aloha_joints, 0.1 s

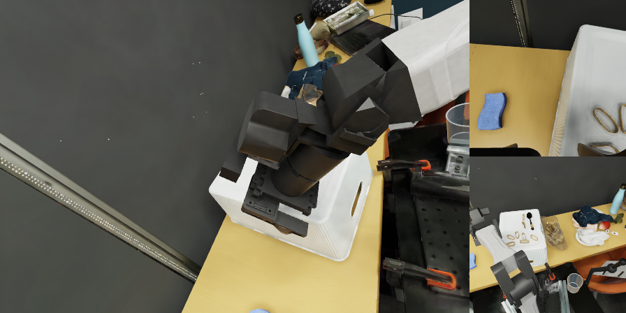R joints 28 102 93 -36 10 9, 423 198 231, 69 17 -71, 25 -97 1, 74. Camera 218 352 582, 69 -43 -58, -72 -51 -48
[0.486, 1.786, 1.624, -0.636, 0.175, 0.160, 1.00]

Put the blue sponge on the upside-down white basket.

[0.577, 1.883, 1.695, -0.650, 0.291, 0.288, 0.99]
